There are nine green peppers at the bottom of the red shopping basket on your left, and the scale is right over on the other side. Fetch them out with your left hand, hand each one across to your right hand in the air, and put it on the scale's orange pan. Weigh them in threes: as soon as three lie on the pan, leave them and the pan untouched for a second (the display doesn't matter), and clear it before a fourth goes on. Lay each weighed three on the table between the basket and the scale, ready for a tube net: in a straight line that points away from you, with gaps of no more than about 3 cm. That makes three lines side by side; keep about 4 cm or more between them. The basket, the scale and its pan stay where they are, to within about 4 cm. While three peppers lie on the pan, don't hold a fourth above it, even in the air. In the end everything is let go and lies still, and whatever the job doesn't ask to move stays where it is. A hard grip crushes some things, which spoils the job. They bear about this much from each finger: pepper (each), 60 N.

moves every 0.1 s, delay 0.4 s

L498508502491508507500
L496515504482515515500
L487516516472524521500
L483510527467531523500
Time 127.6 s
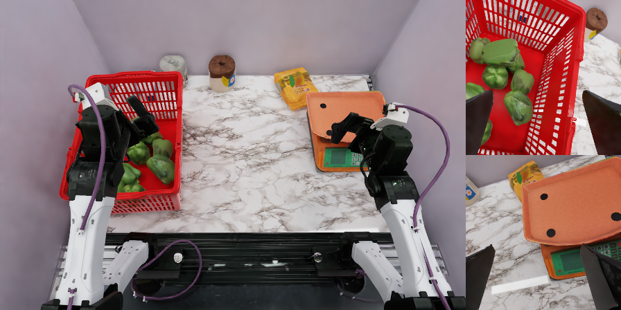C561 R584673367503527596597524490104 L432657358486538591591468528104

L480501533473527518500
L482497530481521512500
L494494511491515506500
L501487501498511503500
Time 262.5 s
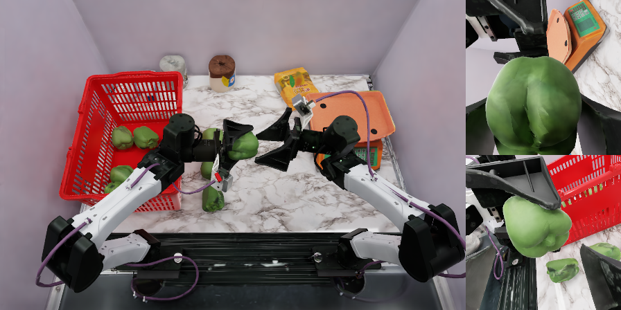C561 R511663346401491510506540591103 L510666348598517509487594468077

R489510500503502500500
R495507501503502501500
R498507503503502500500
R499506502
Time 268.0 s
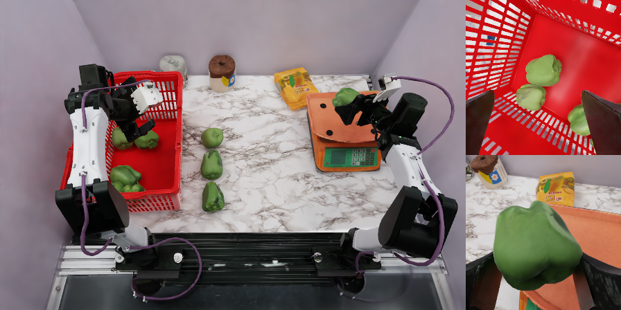C561 R590682397463523590593517534075 L426684381538576552547532418102

R539525533508516492490 L493536500493492498500
R521525523508508495490 L496521497496495498500
R510515514508503497490 L497512495497497498500
R504512508507500498490 L497510494497497498500
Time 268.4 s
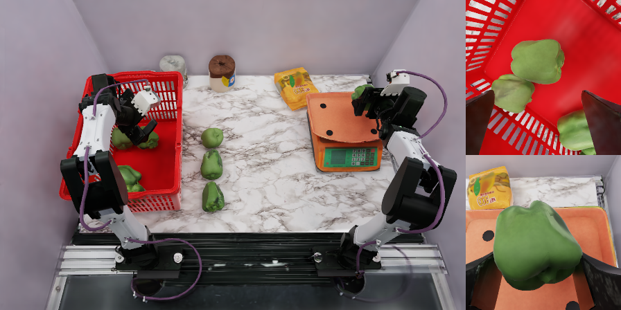C561 R611693410493531595600505505075 L417707387528584546566518427102

R502510505505500499490 L498511492496498498500
R501511503503500500490 L498511492496498498500
R500511501 L499511492496498498500
R500510500 L499510493497499498500
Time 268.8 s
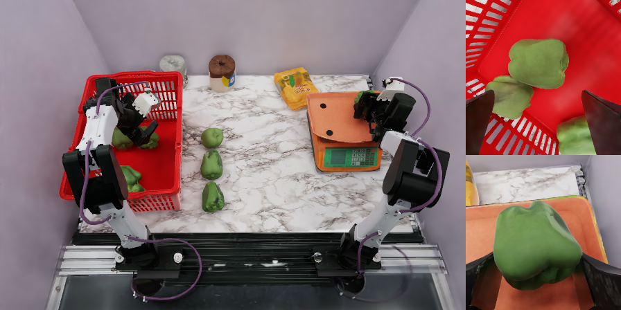C561 R618706416504531595600501495075 L416711388526585546569517430102

R500510499 L499506496
R499510499 L500502498
R499510499
R499510499 L502499501
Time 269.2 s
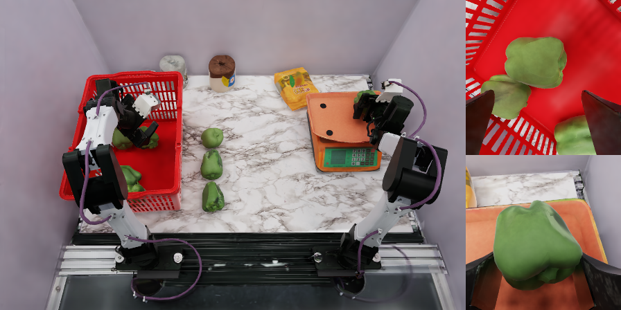C561 R618707417505527596600499495075 L416713387526586544570515430102

R499510499 L502499501
R499510498 L502499501
R499509498 L502499501
R499509497497499502490 L502499501
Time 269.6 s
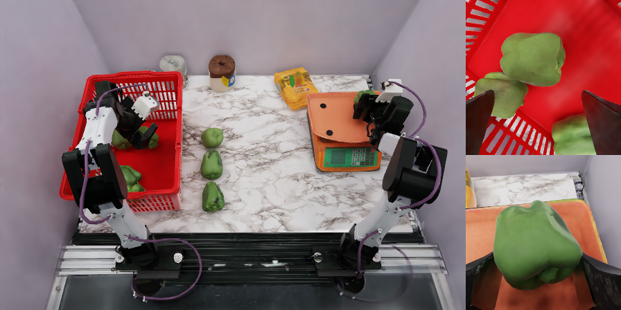C561 R619707417505526596600499495075 L415714386526586543571514431102

R499509497497499502490
R499509497497500502490
R498508498497500502490
R498508498497500502490
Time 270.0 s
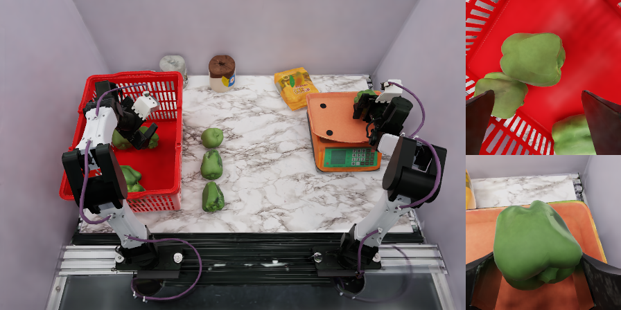C561 R619707417505525597600499495075 L415714386526586543571513430102

R499508497497500502490
R499508497
R498508498
R498507498
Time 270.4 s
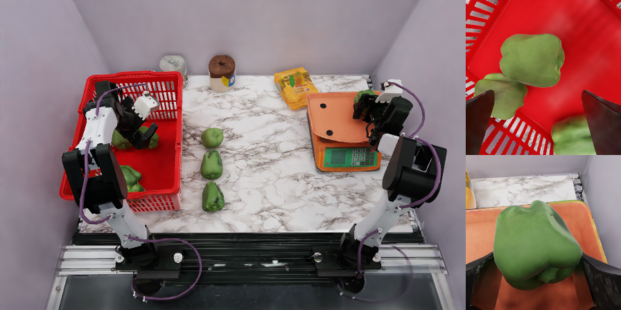C561 R619707417505525597600499495075 L416714386527586543571513430102

R498507498
R499507498
R499507498
R499507498
R499506498
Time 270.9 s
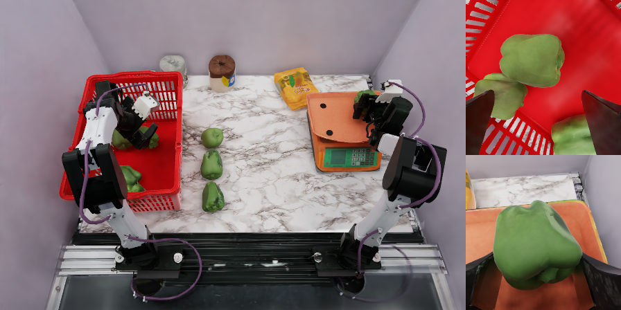C561 R619707417505525597600500495075 L416714386527586543571513430102

R499506498
R500506498
R500506498
R500506498498500500514 L498496502501484498500
R499505498498500500512 L496492504501469496500
R499505498498500500522 L497488502503450493500
R501494502502500499511 L499482499505437491500
R500492494500500500508 L502476497508429489500
R500489487498500500500 L500473499510425488500
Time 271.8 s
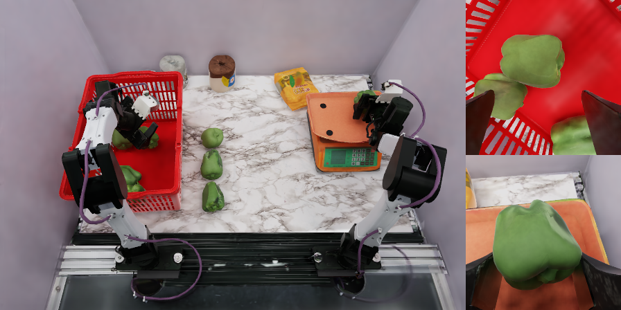C561 R619707417504525597600500495074 L416714387527586544571513431102

R498472473 L495477502513423488500
R496456461497500500500 L492484502514422488500
R499441462502501499500 L491493505516424489500
R502426472509501496500 L490497508519425489500
